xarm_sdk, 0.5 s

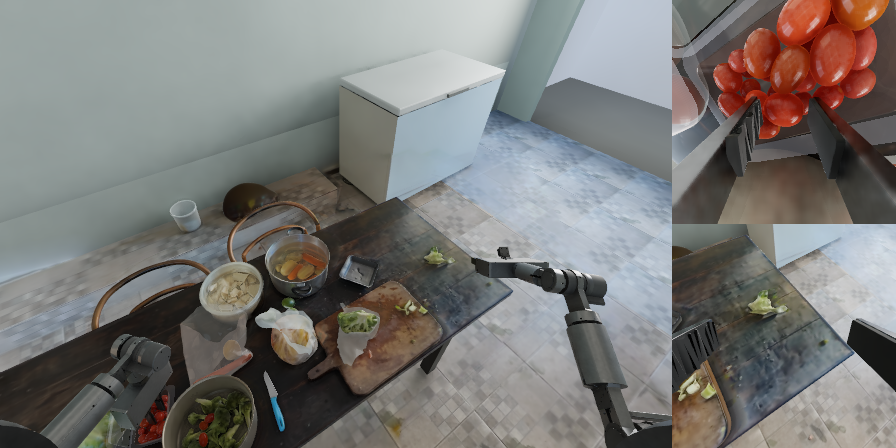R 712 -500 265, 73 1 -68, 1 -100 -1, 96. L 324 520 51, -23 4 -97, 96 -14 -23, 33. Base. Camera 61 -1 1090, 71 0 -71, 0 -100 0
right.set_servo_cartesian([711.5, -499.8, 265.3, -179.5, -47.1, 0.0])
right.set_gripper_position(850)
left.set_servo_cartesian([323.8, 519.8, 51.0, -166.5, -0.1, 81.4])
left.set_gripper_position(293)
base.move(0.0, 0.0, 0.0)

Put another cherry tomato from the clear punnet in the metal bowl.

left.set_servo_cartesian([320.7, 520.1, 42.0, -166.3, -0.2, 81.5])
left.set_gripper_position(285)
